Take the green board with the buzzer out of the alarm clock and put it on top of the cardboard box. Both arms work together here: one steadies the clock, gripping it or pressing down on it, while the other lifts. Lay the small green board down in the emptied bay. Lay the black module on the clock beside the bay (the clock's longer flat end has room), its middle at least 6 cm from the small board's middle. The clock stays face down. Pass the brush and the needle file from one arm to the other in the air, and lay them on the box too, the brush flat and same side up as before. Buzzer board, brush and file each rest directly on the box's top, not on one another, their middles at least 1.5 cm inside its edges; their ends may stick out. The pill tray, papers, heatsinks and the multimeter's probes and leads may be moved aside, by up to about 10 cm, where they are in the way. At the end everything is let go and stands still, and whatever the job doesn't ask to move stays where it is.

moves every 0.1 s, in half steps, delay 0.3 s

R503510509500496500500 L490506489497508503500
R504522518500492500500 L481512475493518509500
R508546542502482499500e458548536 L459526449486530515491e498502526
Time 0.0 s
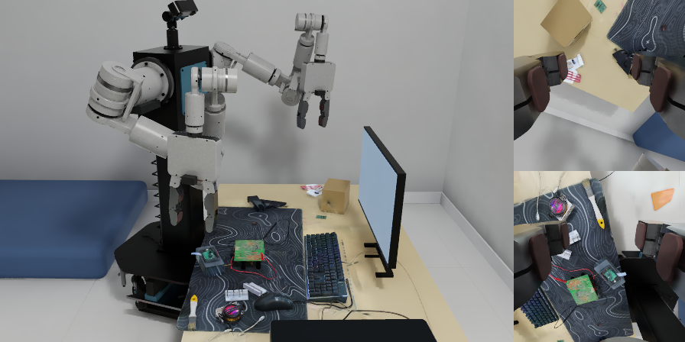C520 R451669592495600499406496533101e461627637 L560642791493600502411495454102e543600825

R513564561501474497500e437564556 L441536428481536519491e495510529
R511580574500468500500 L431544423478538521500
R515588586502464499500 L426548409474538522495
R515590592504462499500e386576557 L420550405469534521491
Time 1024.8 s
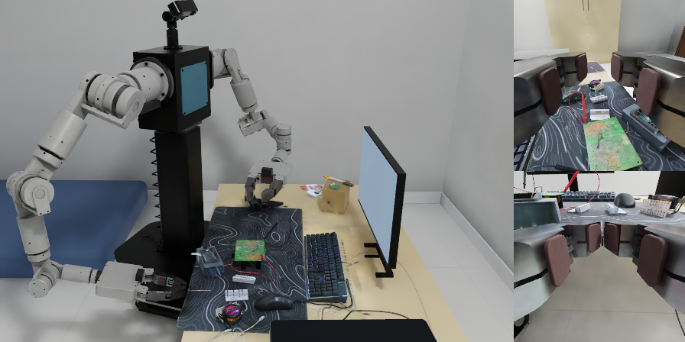C520 R439738608598518503503504400017e326638590 L499676663475508404403504526045e505649846

hold
hold
hold
hold
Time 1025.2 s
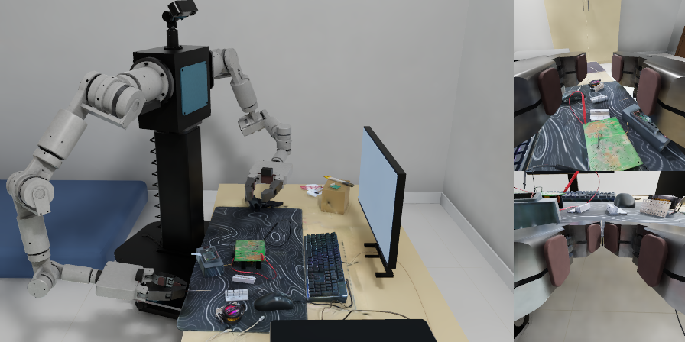C520 R439738608598518503503504400017e326638590 L499676663475508404403504526045e505649846

hold
hold
hold
hold
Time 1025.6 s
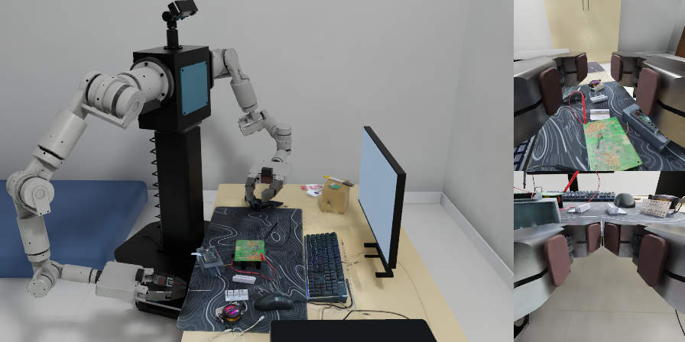C520 R439738608598518503503504400017e326638590 L499676663475508404403504526045e505649846

hold
hold
hold
hold
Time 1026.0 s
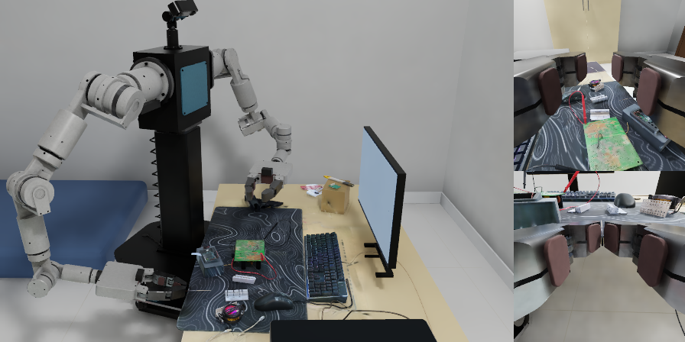C520 R439738608598518503503504400017e326638590 L499676663475508404403504526045e505649846

hold
hold
hold
hold
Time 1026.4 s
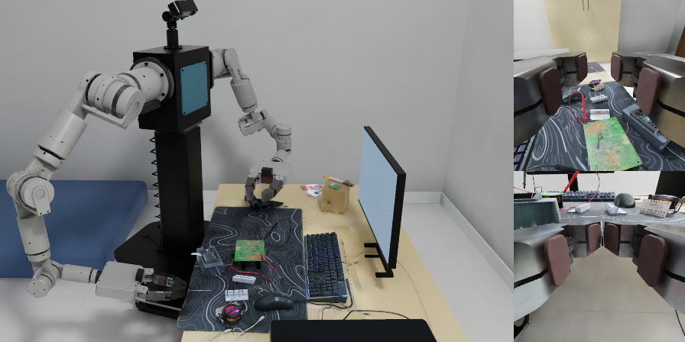C520 R439738608598518503503504400017e326638590 L499676663475508404403504526045e505649846

hold
hold
hold
hold
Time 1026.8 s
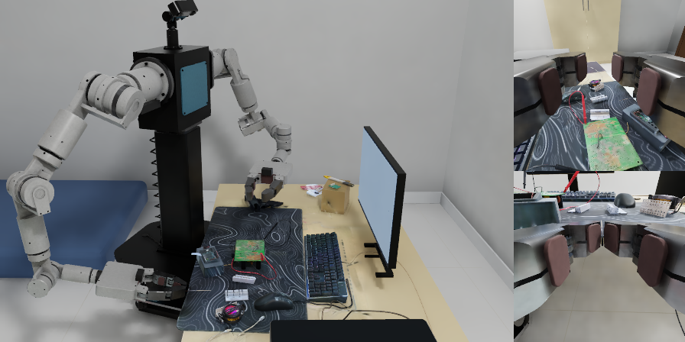C520 R439738608598518503503504400017e326638590 L499676663475508404403504526046e505649846

hold
hold
hold
R500500500500500500495
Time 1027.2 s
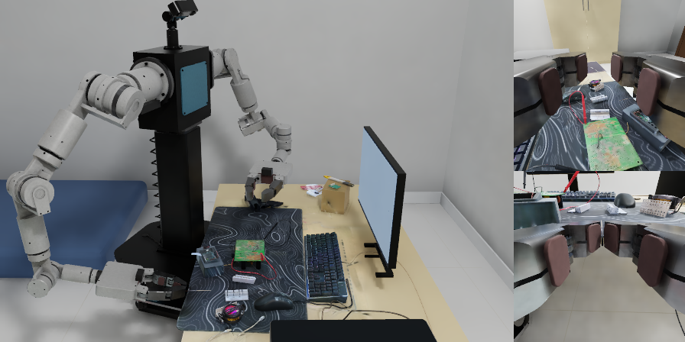C520 R439738608598518503503504400017e326638590 L499676663475508404403504526045e505649846

R500500500500500500495e494498508
Re494498508
hold
hold
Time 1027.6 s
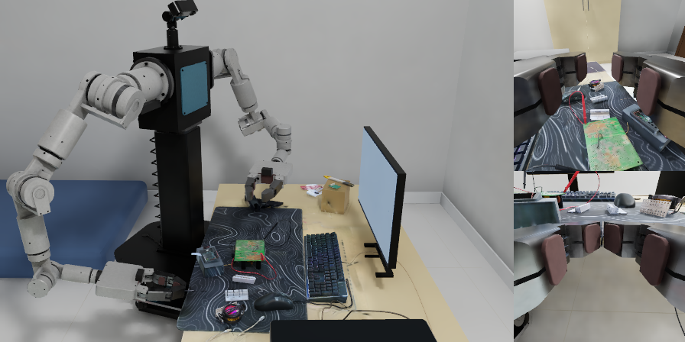C520 R439738608598518504503504400013e326637590 L499676663475508404403504526046e505649846

hold
hold
hold
hold
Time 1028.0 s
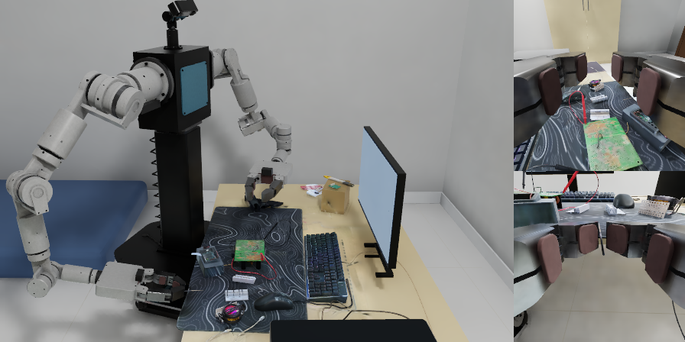C520 R439738607598518503503504400012e326637591 L499676663475508404403504526045e505649846

hold
hold
hold
hold
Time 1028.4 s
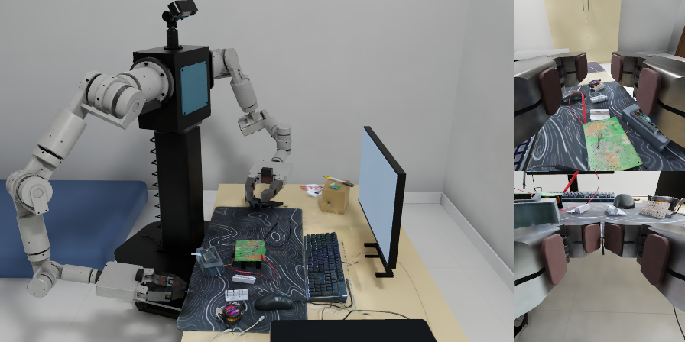C520 R439738608598518503503503400013e326637591 L499676663475508404403504526046e505649846

hold
hold
hold
hold
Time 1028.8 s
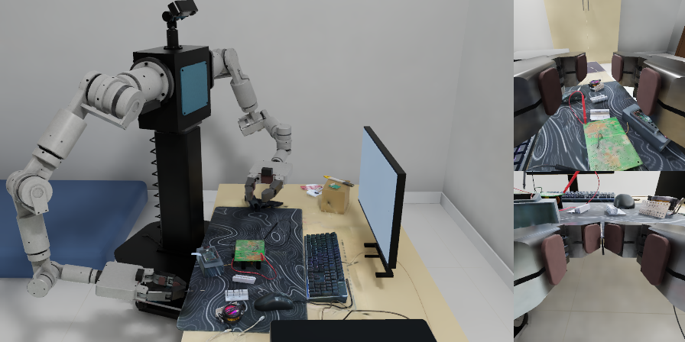C520 R439738608598518503503504400013e326637591 L499676663475508404403504526045e505649846

hold
hold
hold
hold
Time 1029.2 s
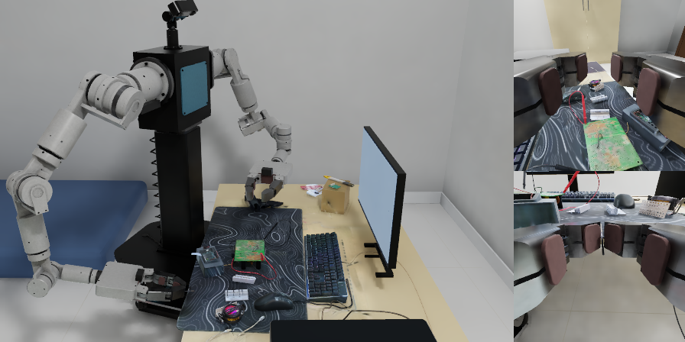C520 R439738608598518503503504400013e326637591 L499676663475508404403504526045e505649846

hold
hold
hold
hold
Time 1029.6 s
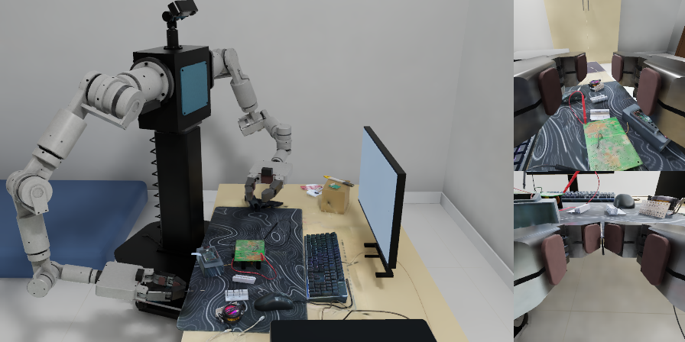C520 R439738608598518503503504400013e326637591 L499676663475508404403504526045e505649846

hold
hold
hold
hold
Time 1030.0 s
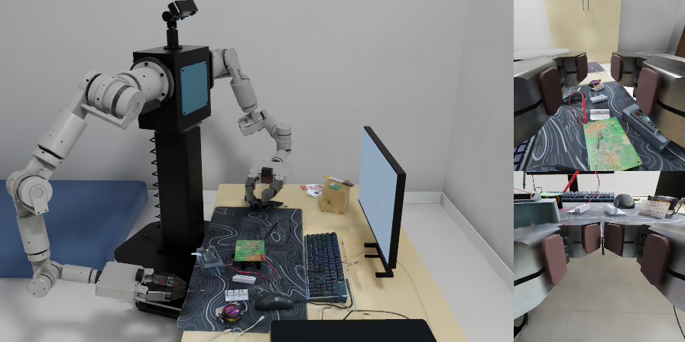C520 R439738608598518503503504400013e326637591 L499676663475508404403504526045e505649846

hold
hold
hold
hold
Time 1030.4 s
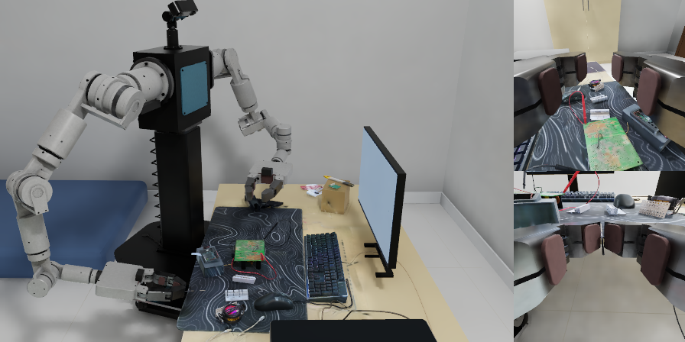C520 R439738608598518503503504400013e326637591 L499676663475508404403504526046e505649846

hold
hold
hold
hold
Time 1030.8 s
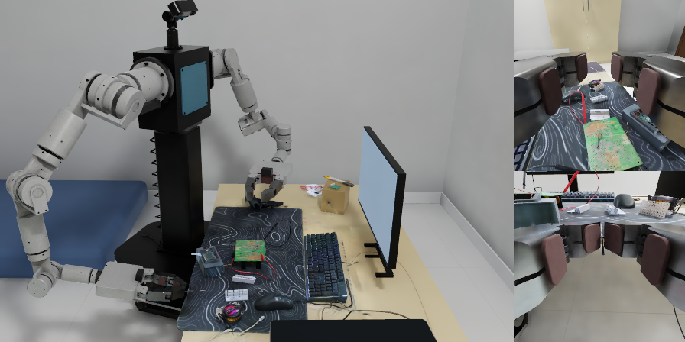C520 R439738608598518503503504400013e326637591 L499676663475508404403504526045e505649846

hold
hold
hold
hold
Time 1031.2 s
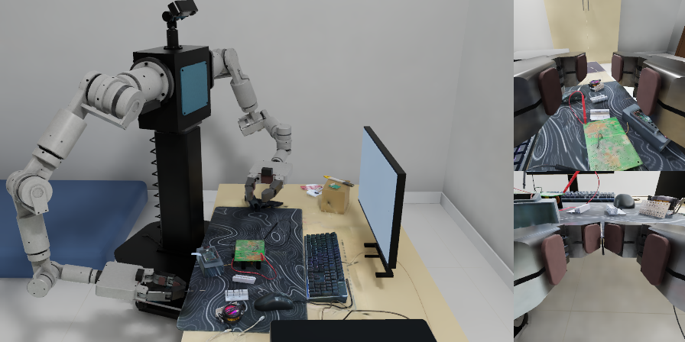C520 R439738608598518503503504400013e326637591 L499676663475508404403504526046e505649846

hold
hold
hold
hold
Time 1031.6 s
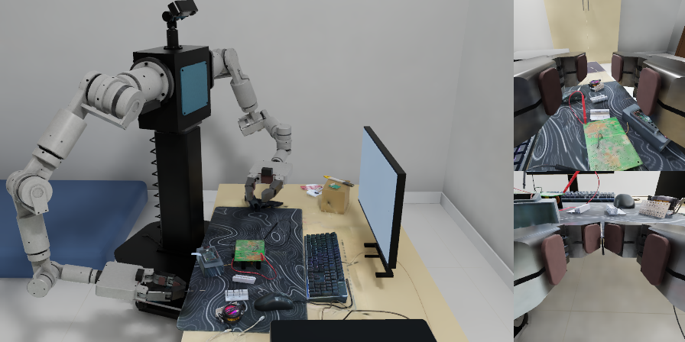C520 R439738608598518503503504400013e326637591 L499676663475508404403504526045e505649846

hold
hold
hold
hold
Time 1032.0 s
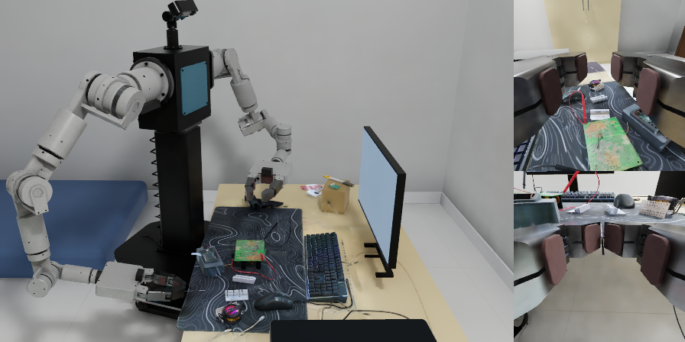C520 R439738608598518503503504400013e326637591 L499676663475508404403504526046e505649846

hold
hold
hold
hold
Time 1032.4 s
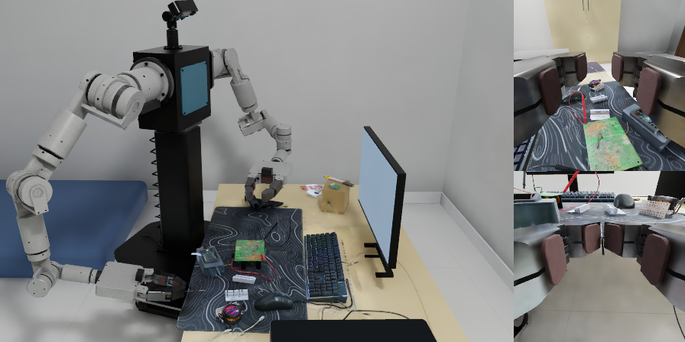C520 R439738608598518503503504400013e326637591 L499676663475508404403504526045e505649846

hold
hold
hold
hold
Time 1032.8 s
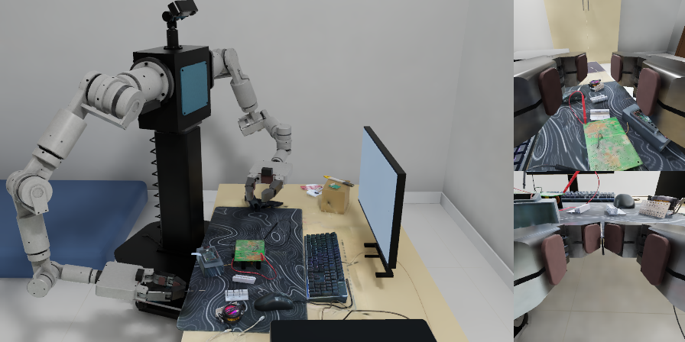C520 R439738608598518503503504400013e326637591 L499676663475508404403504526045e505649846

hold
hold
hold
hold
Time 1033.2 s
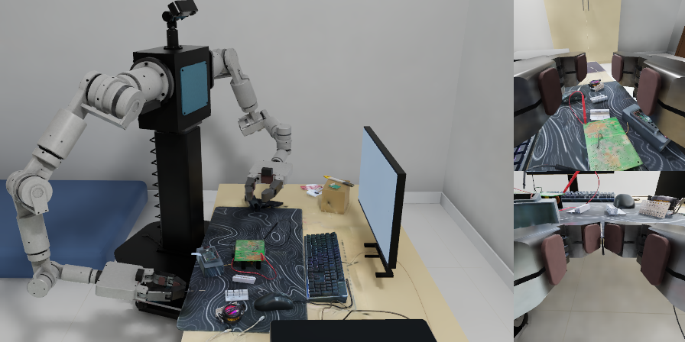C520 R439738608598518503503504400013e326637591 L499676663475508404403504526045e505649846

hold
hold
hold
hold
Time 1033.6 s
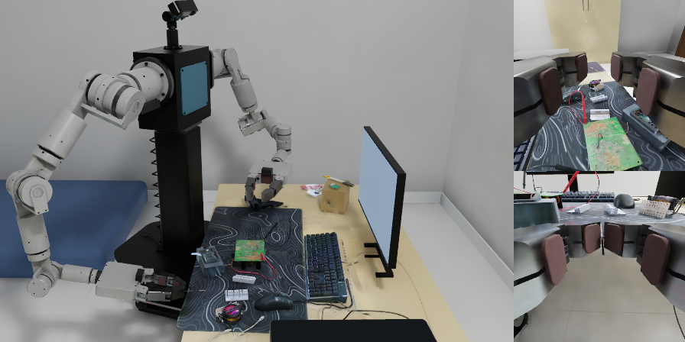C520 R439738608598518503503504400013e326637591 L499676663475508404403504526045e505649846

hold
hold
hold
hold
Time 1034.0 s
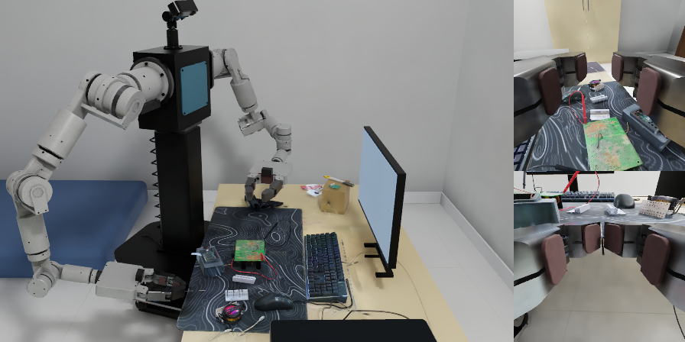C520 R439738608598518503503504400013e326637591 L499676663475508404403504526046e505649846

hold
hold
hold
hold
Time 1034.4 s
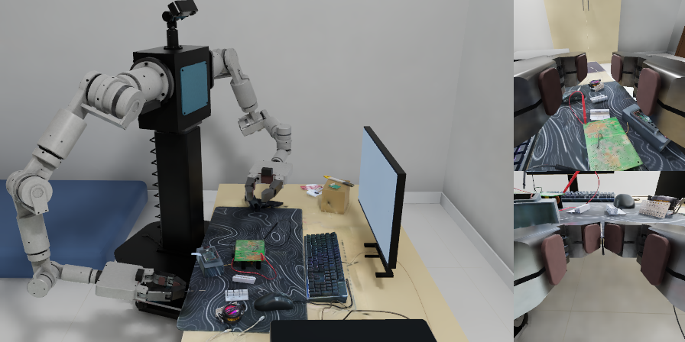C520 R439738608598518503503504400013e326637591 L499676663475508404403504526045e505649846

hold
hold
hold
hold
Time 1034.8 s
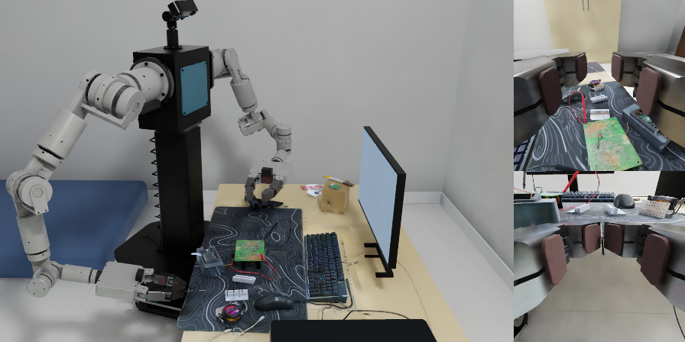C520 R439738608598518503503504400013e326637591 L499676663475508404403504526046e505649846

hold
hold
hold
hold
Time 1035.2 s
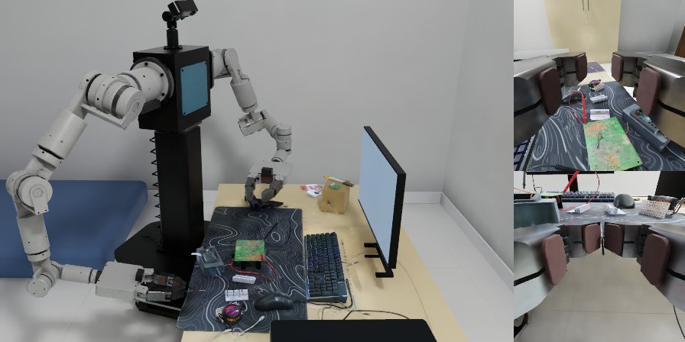C520 R439738608598518503503504400013e326637591 L499676663475508404403504526045e505649846

hold
hold
hold
hold
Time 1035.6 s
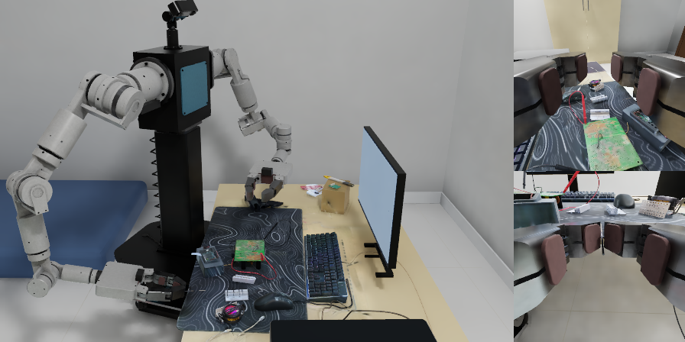C520 R439738608598518503503504400013e326637591 L499676663475508404403504526046e505649846

hold
hold
hold
hold
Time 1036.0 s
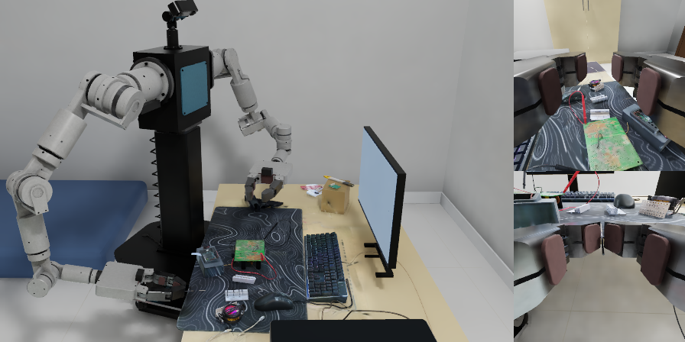C520 R439738608598518503503504400013e326637591 L499676663475508404403504526045e505649846

R500496500
R503492501
R503490501
R502490499
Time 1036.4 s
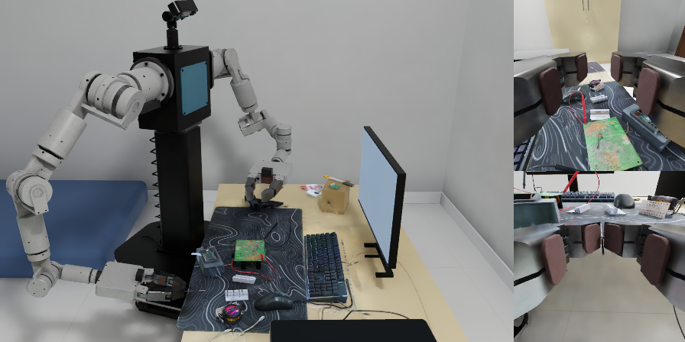C520 R439738608598518503503504400013e325637591 L499676663475508404403504526045e505649846

R499494498
hold
hold
hold
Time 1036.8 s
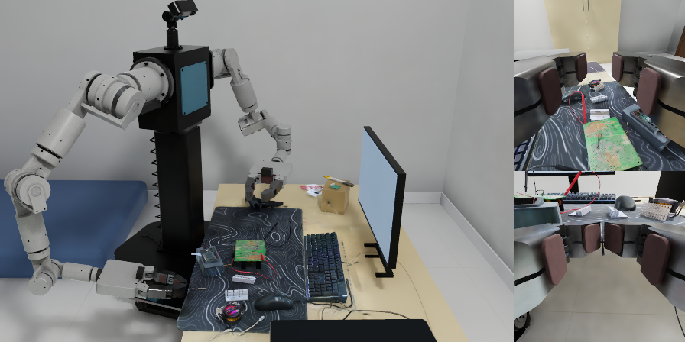C520 R439736608598518504503504400013e325636590 L499676663475508404403504526045e505649846

hold
hold
hold
hold
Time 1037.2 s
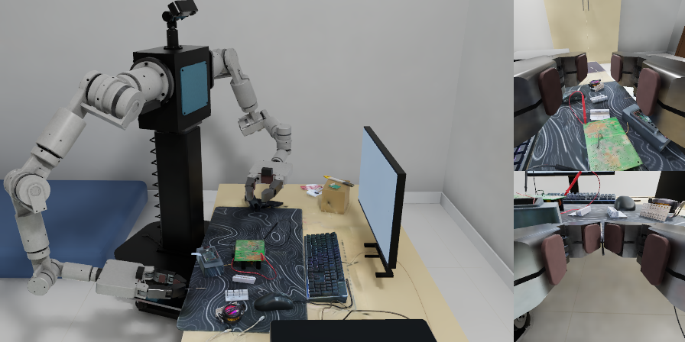C520 R439736608598518504503504400013e325636590 L499676663475508404403504526045e505649846

hold
hold
hold
hold
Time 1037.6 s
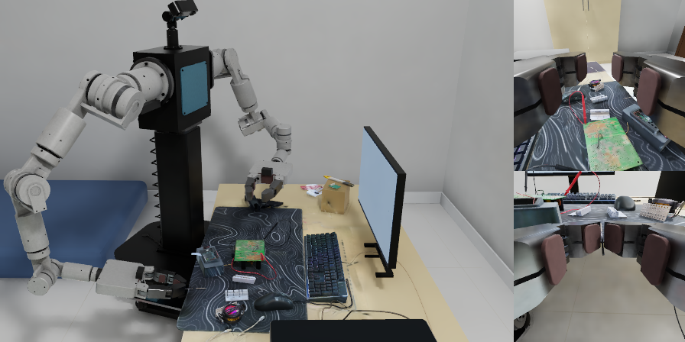C520 R439736608598518504503504400013e325636590 L499676663475508404403504526046e505649846

hold
hold
hold
hold
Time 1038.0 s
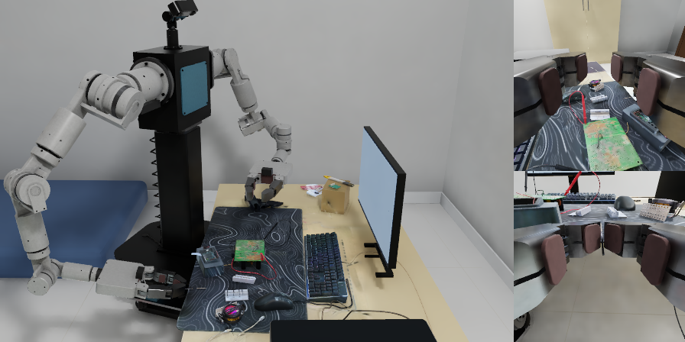C520 R439736608598518504503504400013e325636590 L499676663475508404403504526045e505649846

hold
hold
hold
hold
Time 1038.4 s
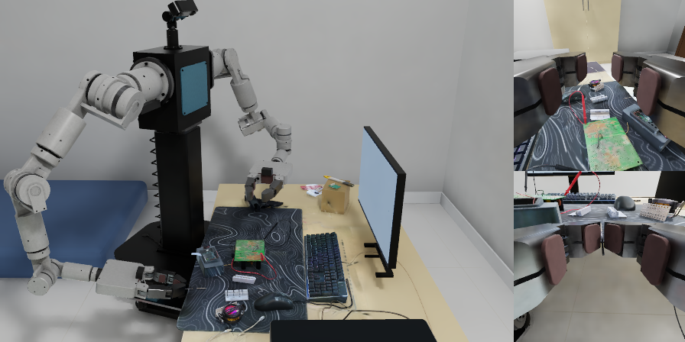C520 R439736608598518504503504400013e325636590 L499676663475508404403504526046e505649846

hold
hold
hold
hold
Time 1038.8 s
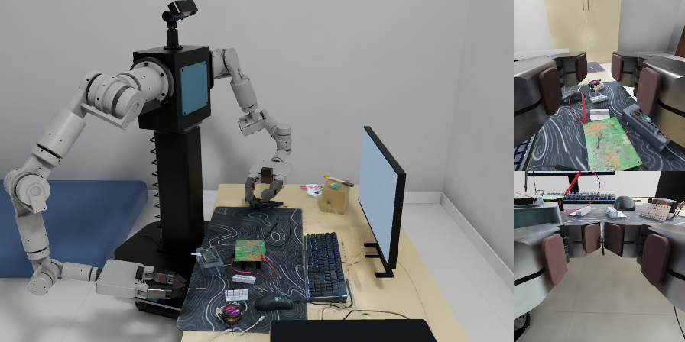C520 R439736608598518504503504400013e325636590 L499676663475508404403504526045e505649846

hold
hold
hold
hold
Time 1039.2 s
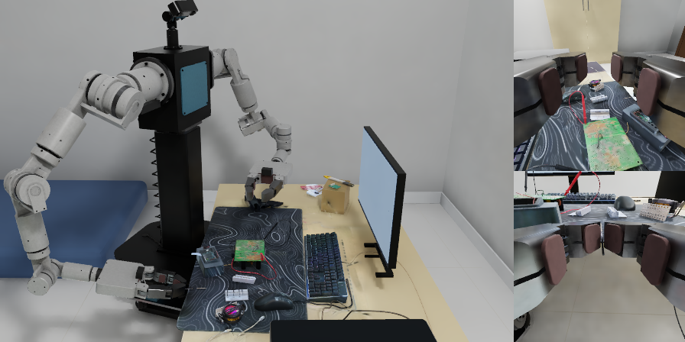C520 R439736608598518504503504400013e325636590 L499676663475508404403504526046e505649846

hold
hold
hold
hold
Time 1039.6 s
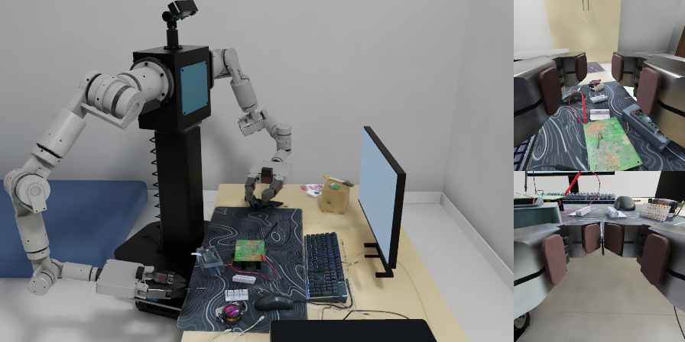C520 R439736608598518504503504400013e325636590 L499676663475508404403504526045e505649846

hold
hold
hold
hold
